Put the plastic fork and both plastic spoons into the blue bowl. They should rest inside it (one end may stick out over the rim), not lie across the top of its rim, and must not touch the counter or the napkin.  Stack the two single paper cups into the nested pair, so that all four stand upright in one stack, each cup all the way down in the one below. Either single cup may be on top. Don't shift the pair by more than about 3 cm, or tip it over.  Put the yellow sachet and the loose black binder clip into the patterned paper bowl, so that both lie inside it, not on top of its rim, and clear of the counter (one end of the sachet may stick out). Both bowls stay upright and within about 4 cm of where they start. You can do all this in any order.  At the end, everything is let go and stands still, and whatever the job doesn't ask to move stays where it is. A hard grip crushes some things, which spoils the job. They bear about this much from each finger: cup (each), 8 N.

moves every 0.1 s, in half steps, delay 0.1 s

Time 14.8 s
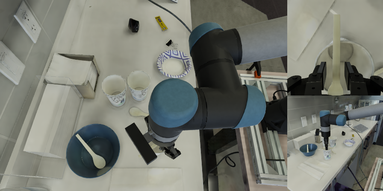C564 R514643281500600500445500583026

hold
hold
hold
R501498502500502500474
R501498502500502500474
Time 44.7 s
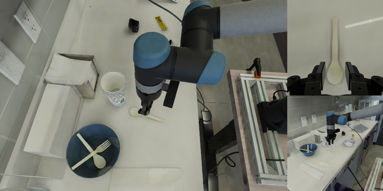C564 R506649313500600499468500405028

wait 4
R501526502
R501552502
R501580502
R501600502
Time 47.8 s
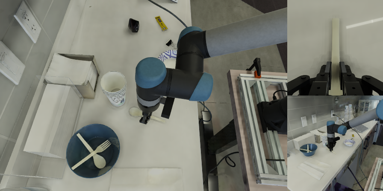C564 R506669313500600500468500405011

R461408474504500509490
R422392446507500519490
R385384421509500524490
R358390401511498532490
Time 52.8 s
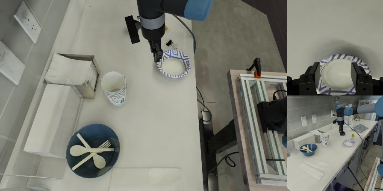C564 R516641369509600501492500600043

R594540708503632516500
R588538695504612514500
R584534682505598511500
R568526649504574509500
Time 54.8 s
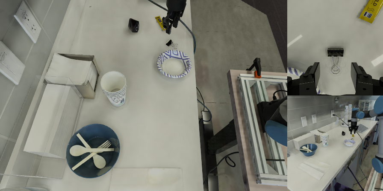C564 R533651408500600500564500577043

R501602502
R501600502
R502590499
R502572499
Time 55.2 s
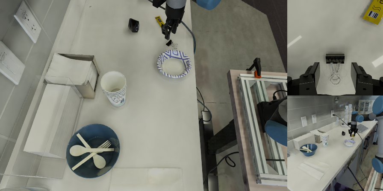C564 R533662408500600500565500576043

R502556499
R502542499
R502532499
R502522499
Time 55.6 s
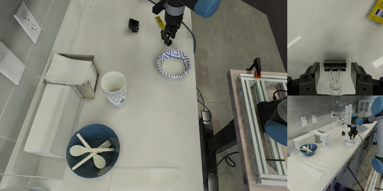C564 R533668408500600500565500576043

R502514499
R500510500
R500506500
R500506500
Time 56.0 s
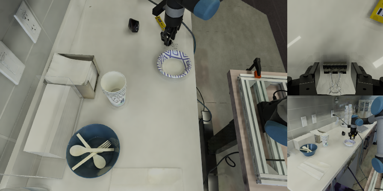C564 R533669408500600500565500576043

hold
hold
hold
hold
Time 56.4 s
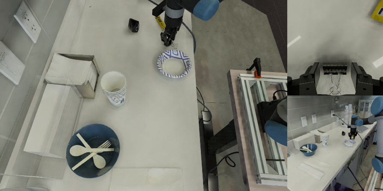C564 R533670408500600500565500576043

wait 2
R500498500500500500460
R500498500500500500460
R500498500500500500460
hold
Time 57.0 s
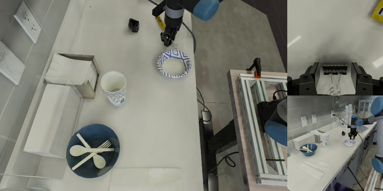C564 R533670408500600500565500576032

R500498500500500500467
R502496499500500500469
R500496500500500500469
R500496500500500500469
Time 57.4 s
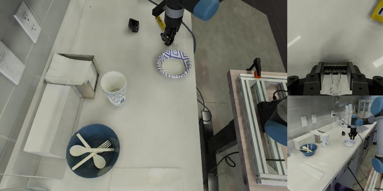C564 R533670408500600500565500576031

R500496500
R500496500
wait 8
R500486500
R500472500
R499438489
R500410480
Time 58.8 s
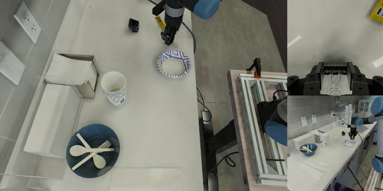C564 R533667408500600500565500576031

R499404441
R498408406
R496444360
R495478325
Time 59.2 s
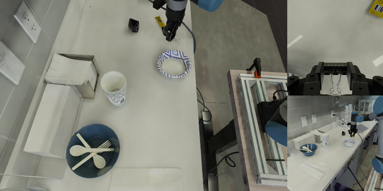C564 R533656401500600500565500576031

R497520320
R498552326
R498570368
R499578405
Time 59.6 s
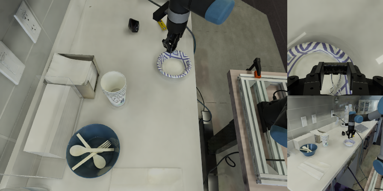C564 R533658381500600500565500576031

R499570443
R500560467
R500546480
R501532488
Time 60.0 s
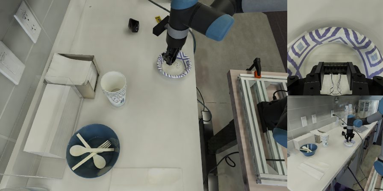C564 R532665375500600500565500576031

R500522491499498498514
R501516493499498498507
R501512493499498498507
R501510493499500498507
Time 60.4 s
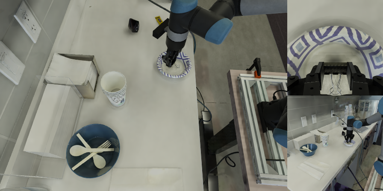C564 R532667375500600500565500576031

R500510496499500498507
R500508496
R501504497
hold
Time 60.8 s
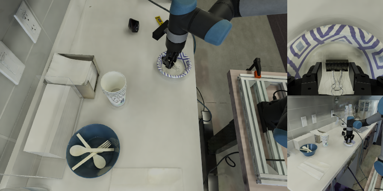C564 R532668374500600500565500576038

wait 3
R498474505503504505500
R498452510506510508500
R496420544522530523500
R494398580537548536500
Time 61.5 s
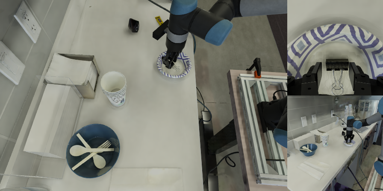C564 R532665374499600501567500574038

R492394628560572547506
R491398664578592554506
R491420692591600552506
R494438707600606548506
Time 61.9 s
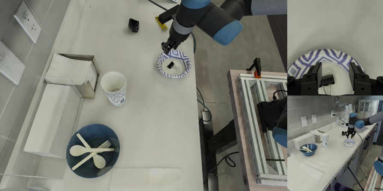C564 R531654390485594530586497551042

R496474692590592537500
R495506673576578526500
R498526631552552517500
R497538601533532509500
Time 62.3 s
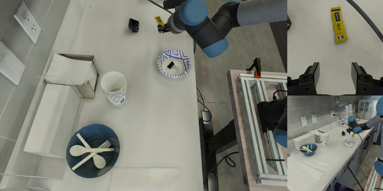C564 R530652413491575566599499515044

R497530563518516505500
R498522538510508502500
R500512522505504502500
R500504513
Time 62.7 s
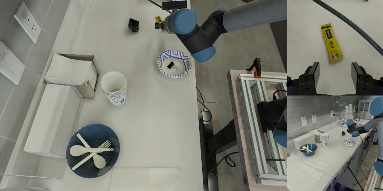C564 R530656419495570571600500508044

R501500511
R502498508
R501498506
R500498504
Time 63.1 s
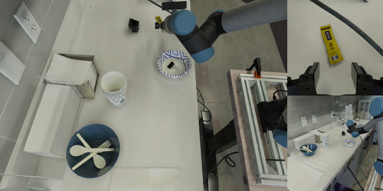C564 R530656420495569572600500507044

hold
hold
hold
hold
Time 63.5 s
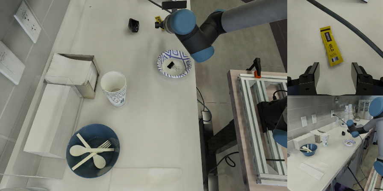C564 R530656421495569572600500507044

hold
R497520517
R494538534
R493556554
R493570570
R494566567
R494560562
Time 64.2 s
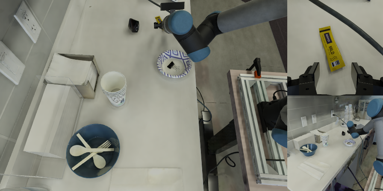C564 R529663427495569572600500507044

R496548548
R496538537
R498528528
R499520521
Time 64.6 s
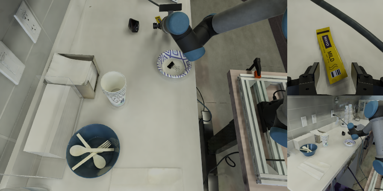C564 R528668433495569572600500507044

R498512514
R499508507
R500504504
hold
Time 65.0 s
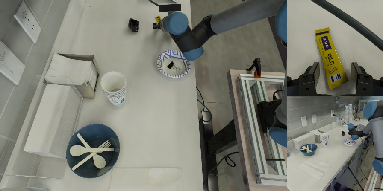C564 R528670435495569572600500507044

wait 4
R493502499
R488504497
R479504497
R471504496
R469502495
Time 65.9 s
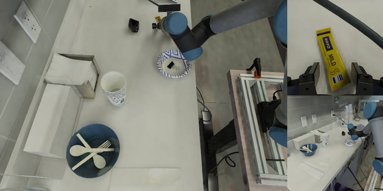C564 R527670435495569572600500507044

R471502494
R478502495497500499489
R484502494497500499489
R491502495497500499460
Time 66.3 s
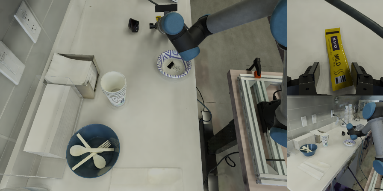C564 R524670435495569572600500507044

R493500494499500498460
R495502494500500500463
R498500492500500500467
R498500492499500498474
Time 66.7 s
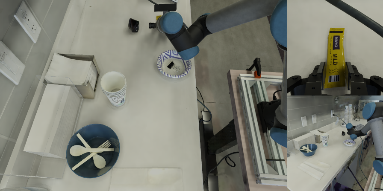C564 R523670435495569572600500507026

R499500494499500498474
R499500494499500498474
R500500496
R500500496
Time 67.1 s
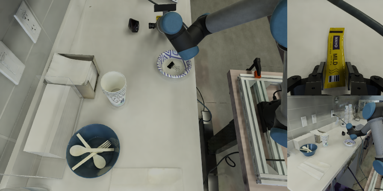C564 R523670435495569572600500507026

R500500496
R501490484
R501480473
R506460442
R508438414
R515428378
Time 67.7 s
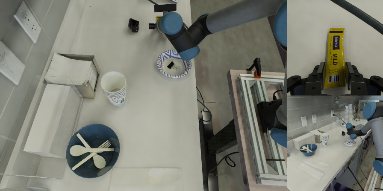C564 R524667431495570571600500507026

R522424350
R528434330
R533444316
R538454309
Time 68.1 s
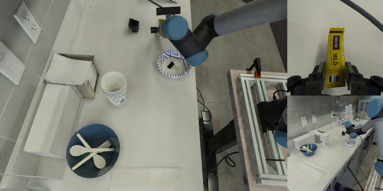C564 R526659413495570571600499507026

R539460307
R540464304
R542466303
R541468310
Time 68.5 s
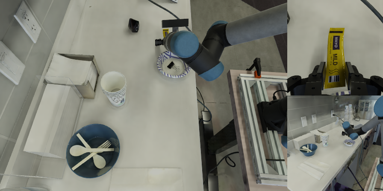C564 R530655390495570571600499507026

R541468319
R535474349
R530478375
R520484415
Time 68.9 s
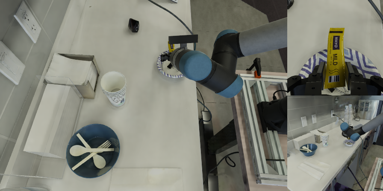C564 R534652370495570571600499507026

R515488447
R509492472
R507494486
R506494493
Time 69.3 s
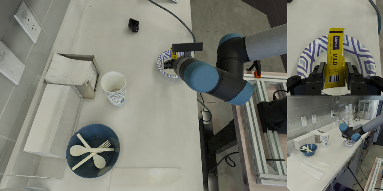C564 R535651364495570571600499507026

R505496496
R503496496
R503496496
R502498499
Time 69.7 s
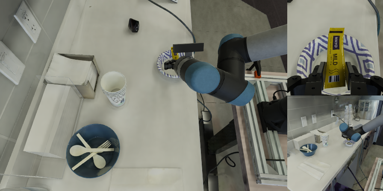C564 R536651364495570572600500507026

hold
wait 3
R499524503
R497546504
R497566504
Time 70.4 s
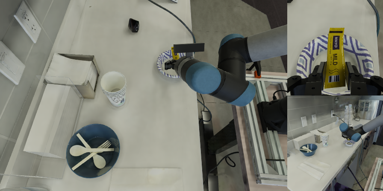C564 R536652363495569572600500507026

R497578504
R498572505
R500562504
R500544504
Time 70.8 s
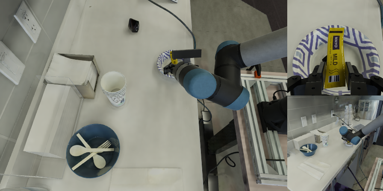C564 R535660364495569572600500507026

R501530502
R501518502500500500514
R501512502500500500512
R499508503500500500512
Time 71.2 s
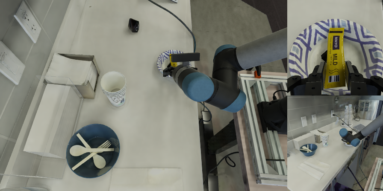C564 R536663364495569572600500507026

R499506503500500500512
R499504503500500500512
hold
hold
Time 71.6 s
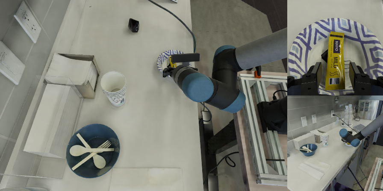C564 R535663364495569572600500507038

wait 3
R502484495
R502468490
R502426477500500500540
R502386466500500500540
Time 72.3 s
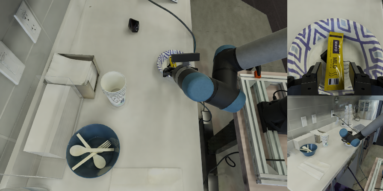C564 R536662364495569572600500507038

R501352455500500500540
R503332450501500502540
R503344454501500502537
R503364459501500502522
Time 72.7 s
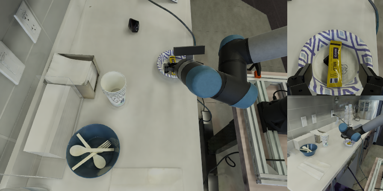C564 R536645359496570572600499507078

R502404471501500502507
R501438479501500502507
R501462488
R501478493
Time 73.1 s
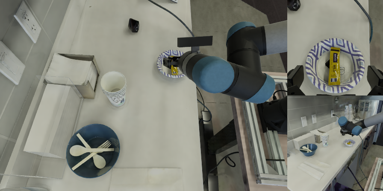C564 R536635356496570572600499507085

R500484496
R500488496
R498490496
R498494496
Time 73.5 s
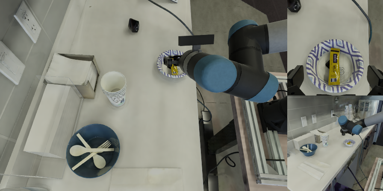C564 R536634355495569572600500507085

hold
hold
hold
hold
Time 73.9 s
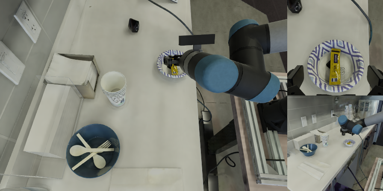C564 R536633355495569572600500507085

hold
hold
hold
hold
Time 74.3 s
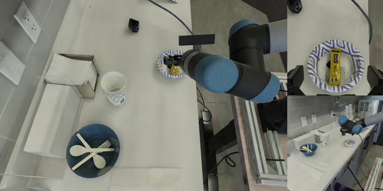C564 R536633355495569572600500507085

hold
hold
hold
hold
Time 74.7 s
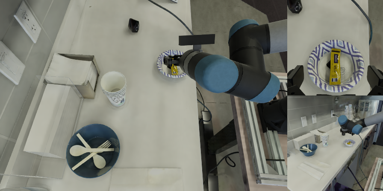C564 R536633355495569572600500507085

hold
hold
hold
hold
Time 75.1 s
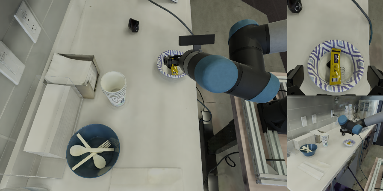C564 R536633355495569572600500507085

done
